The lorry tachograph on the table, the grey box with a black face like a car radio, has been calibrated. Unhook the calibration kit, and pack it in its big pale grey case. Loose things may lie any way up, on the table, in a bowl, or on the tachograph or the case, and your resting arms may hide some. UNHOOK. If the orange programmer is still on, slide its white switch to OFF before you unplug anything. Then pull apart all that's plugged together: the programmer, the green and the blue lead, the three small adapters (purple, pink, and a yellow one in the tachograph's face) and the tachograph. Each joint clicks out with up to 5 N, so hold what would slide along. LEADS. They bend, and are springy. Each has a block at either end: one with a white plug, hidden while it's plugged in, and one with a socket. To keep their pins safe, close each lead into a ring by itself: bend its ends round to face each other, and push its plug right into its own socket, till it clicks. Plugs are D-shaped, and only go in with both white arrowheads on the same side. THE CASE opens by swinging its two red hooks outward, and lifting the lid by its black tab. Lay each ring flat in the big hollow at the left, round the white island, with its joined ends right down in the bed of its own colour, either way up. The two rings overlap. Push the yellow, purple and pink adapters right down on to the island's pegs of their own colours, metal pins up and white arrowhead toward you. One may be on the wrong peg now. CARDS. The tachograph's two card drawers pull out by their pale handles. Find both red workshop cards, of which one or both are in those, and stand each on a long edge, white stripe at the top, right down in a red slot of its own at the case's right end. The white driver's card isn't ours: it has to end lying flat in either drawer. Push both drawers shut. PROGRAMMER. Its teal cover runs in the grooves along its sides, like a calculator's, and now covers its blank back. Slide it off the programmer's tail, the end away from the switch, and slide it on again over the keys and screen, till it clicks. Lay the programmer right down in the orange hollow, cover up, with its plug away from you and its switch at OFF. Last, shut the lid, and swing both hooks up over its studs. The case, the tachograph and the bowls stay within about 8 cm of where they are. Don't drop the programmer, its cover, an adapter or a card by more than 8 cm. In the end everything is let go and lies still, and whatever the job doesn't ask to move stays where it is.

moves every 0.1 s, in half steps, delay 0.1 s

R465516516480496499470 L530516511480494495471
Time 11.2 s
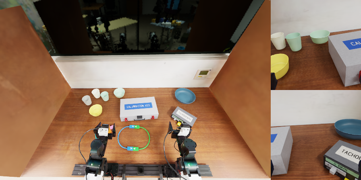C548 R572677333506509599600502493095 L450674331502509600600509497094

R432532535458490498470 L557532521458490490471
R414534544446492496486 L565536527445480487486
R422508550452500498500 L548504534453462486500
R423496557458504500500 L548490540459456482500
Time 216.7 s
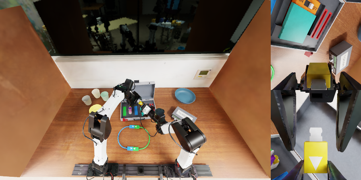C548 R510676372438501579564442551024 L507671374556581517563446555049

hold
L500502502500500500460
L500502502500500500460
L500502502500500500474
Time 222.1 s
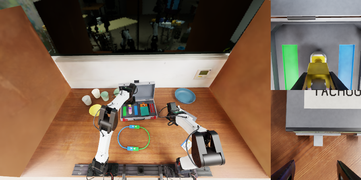C548 R579704352535587536575498434046 L486697389496596527599502511024

hold
hold
hold
hold
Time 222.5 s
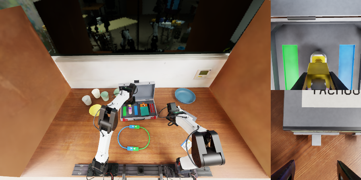C548 R580704351535586536575497434046 L486697389496596527599502511024

hold
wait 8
L500504500
L502508500
L502512496
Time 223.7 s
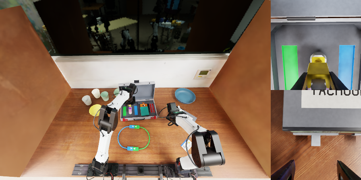C548 R580704351536586536575497434046 L486698390496596527599501511024

L502514496
L502508496
hold
L502494500
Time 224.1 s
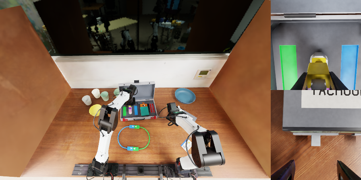C548 R580704351536586536575497434046 L486701389496596526599502511024

L502494500
L502494500
L502494500
L502494500
L502494500
L502494500
L502494500
L502494500
L500496502
L500496502
L500496502
L500496500
L500496500
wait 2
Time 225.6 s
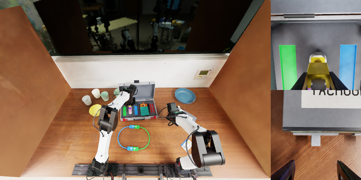C548 R580704351536586536575497434046 L486700389496596527599501510024

hold
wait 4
L500506500
L500508500
L500510500
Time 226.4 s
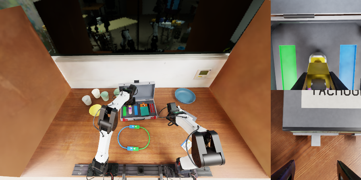C548 R580704351536586536575497434046 L486700389496596527599501510024

L500510500
L500512500
L498514498
L498514498
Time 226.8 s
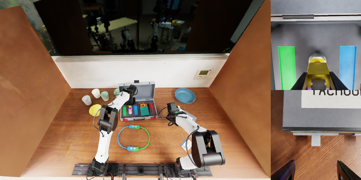C548 R580704351536586536575497434046 L486701389496596528599501510024

L498514498
L500510500
L498508498
L498506500
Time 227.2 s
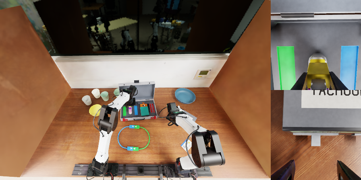C548 R580704351536586536575497434046 L486702389496596527599501510024

L500506500
L500506500
L500506500
L500506500
L500504500
L500504500
L500504500
L500504500
L500504500
L500504500
L500504500
L500504500
L500504500
L500504500
L500504500
L500504500
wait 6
L498512498498500500507
L498520494496500502500
L496528492494500502500
L497534488492500502500
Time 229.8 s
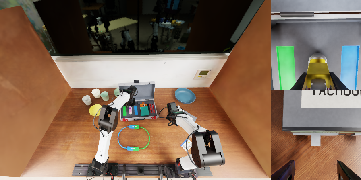C548 R580704351536586536575497434046 L486703389496596527599501510024

L497528488494500502500
L495534486492502502500
L495536484490502502500
L495536484490500502500
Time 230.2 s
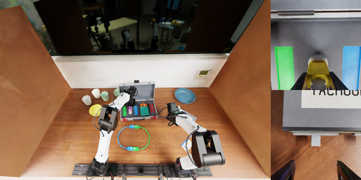C548 R580704351536586536575497434046 L486704389496596526599502510024

L495536486492500502500
L495540486492500502500
L496542490494500500500
L496544492496500500500
